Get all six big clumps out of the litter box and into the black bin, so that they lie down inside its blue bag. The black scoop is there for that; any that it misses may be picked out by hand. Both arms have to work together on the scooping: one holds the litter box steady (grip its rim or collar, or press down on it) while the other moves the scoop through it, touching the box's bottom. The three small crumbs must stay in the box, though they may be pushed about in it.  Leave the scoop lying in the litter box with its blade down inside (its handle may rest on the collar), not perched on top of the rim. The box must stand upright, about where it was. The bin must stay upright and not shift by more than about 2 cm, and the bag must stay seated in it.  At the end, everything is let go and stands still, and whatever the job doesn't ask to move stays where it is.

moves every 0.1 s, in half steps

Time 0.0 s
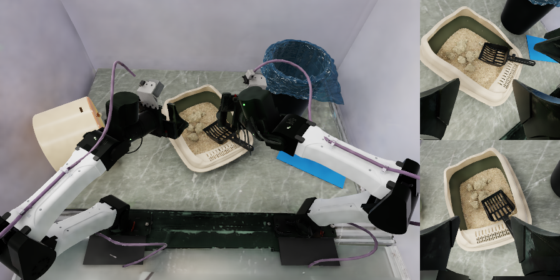C557 R522652368471546584595523520087 L479653363557535575582470452086

R515520494502488496488 L495510528501512506484
R530538487507474495488 L490522553504522515484
R532540485509470495491 L489522561506526517488
R534526485514466498486 L493510570514534516485
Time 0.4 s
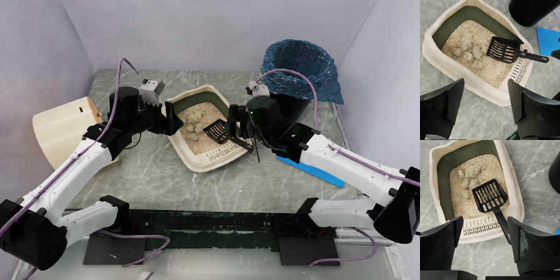C557 R528662365467550580594518527073 L475663369556545569583472451069

R524510486520460502487 L498488572523544512485
R520514486520460500491 L498462574531544509489
R520522486520460500487 L493468582533546510484
R511522487522458500487 L492480576533548510485
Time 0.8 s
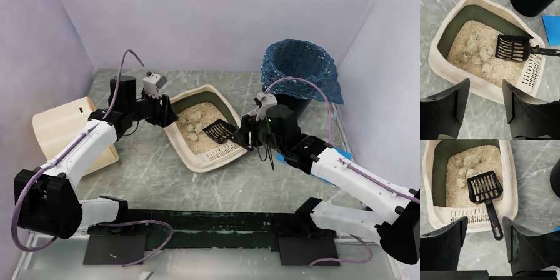C557 R534668362458549576590515540059 L473666378563547562577477440052

R509524487522460500490 L490486573531548509490
R503528490522460500500 L486496571531548507484
R492522495524460501500 L489496563531546507484
R488518499522464502500 L490496553530544505488
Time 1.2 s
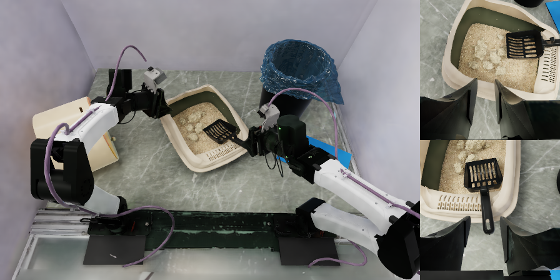C557 R539679359447548570583511555050 L469672390571546552565485425026

R488508501522468502500 L493492544528538503500
R485488504520478504500 L497492530524534503500
R483478508517484506500 L500494518520532500500
R485474508515490506500 L501496512516528500500
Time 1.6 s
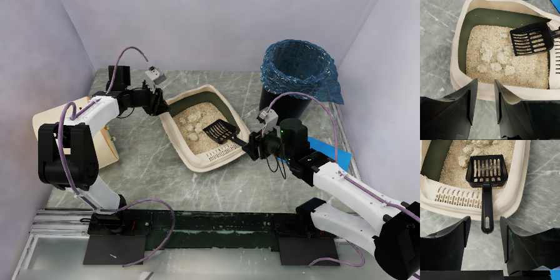C557 R539682358441546566577509563050 L468675394576545547556491418026

R487476509513494505500 L501496510514526499500
R491480509512496505500 L501494508514522499500
R491482507510496505500 L501492508512522499500
R493484505508496505500 L501492510512520497500
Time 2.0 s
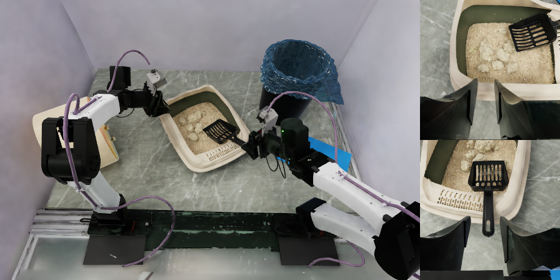C557 R537680359439543567576508565050 L468678395579545541548495413026

R496490504506498503500 L499492512510520497500
R500494502 L499490508508516497500
L502484504509512495500
L504478502507510495500
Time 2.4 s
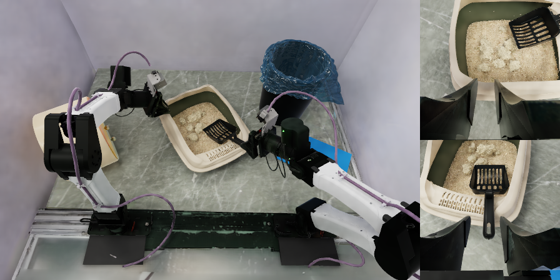C557 R537679359438541567575507566050 L467680396580545539545496411026

L504476502507508495500
L502476504507508495500
L502476504507508495500
L502478504505506494500
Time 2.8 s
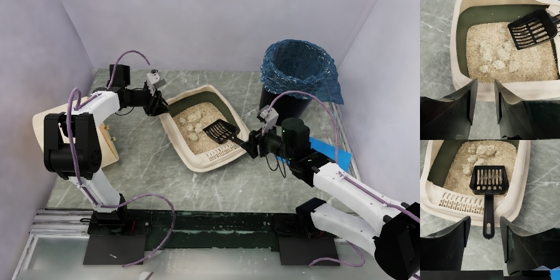C557 R537679359438540567575507566050 L467678396582543538543498410026

L502488502502504496500
hold
hold
hold
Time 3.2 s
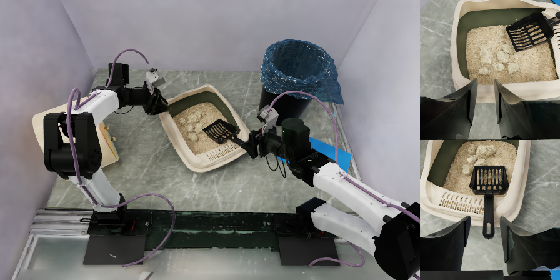C557 R537679359438540567575507566050 L468677396583542537541498409026

hold
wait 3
R497522506502500500495
R497536510504500500495
R497540514
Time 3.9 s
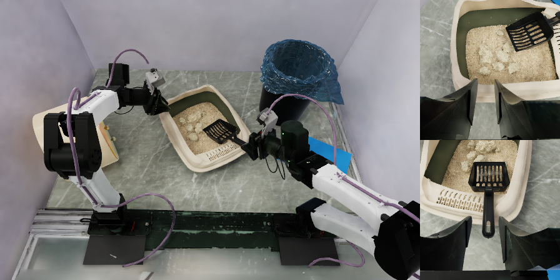C557 R537683359438542567575507565046 L468677396583542536541497409026

R494528515508502501495
R490510519512500503500
R490504517512500505500
R490500517512500505500
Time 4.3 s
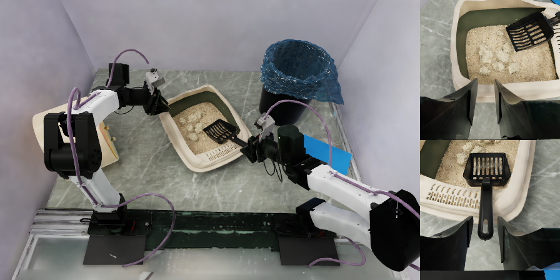C557 R537689360439542567575507565042 L468677396583542536541497409026

R491500513510500503500
R491500511508500503500
R491502511508500503500
R493504511506500503500
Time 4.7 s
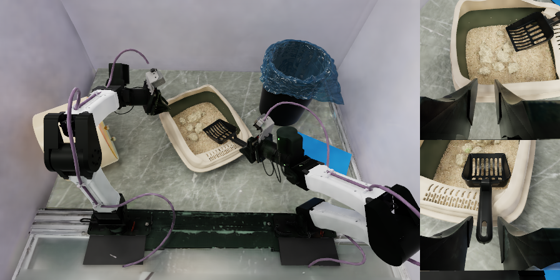C557 R537691360438541567575507565042 L468677396583542536541497409026

R495504510506500501495
R495500510506500503495
R495494510506500503500
R495494508
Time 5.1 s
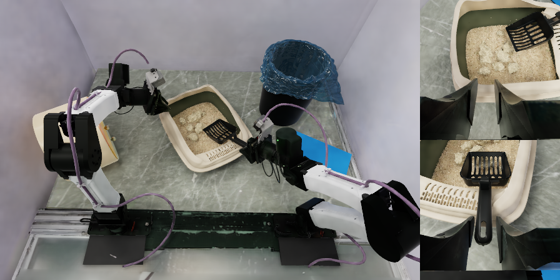C557 R537692361438540567575507565037 L468677396583542536541497409026

R493494505504500500463
R493494505504500500463
R493494505504500500476
R497494506504500500479
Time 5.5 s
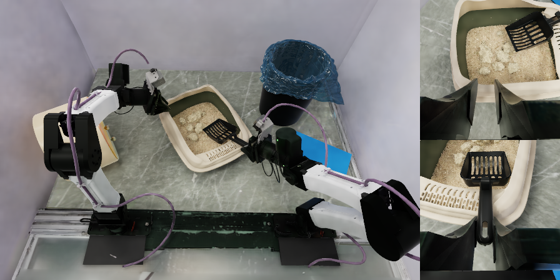C557 R537692361438540568575506565022 L468677396583542537541497409026

R497494506504500500479
R496492504504500500479
R498494504
R498496502
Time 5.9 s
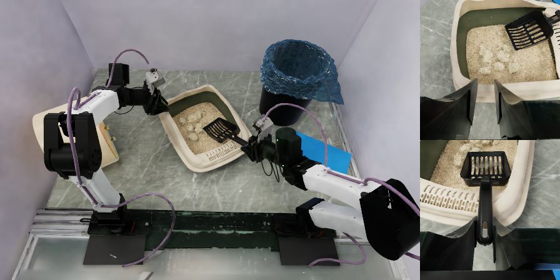C557 R537691362439539568576506565022 L467677396583542537541498409026

R498496500
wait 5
R492468499494500495490 L498510502
R488440497487502489490 L497522506502500500500
R488428497485502486490 L495526506
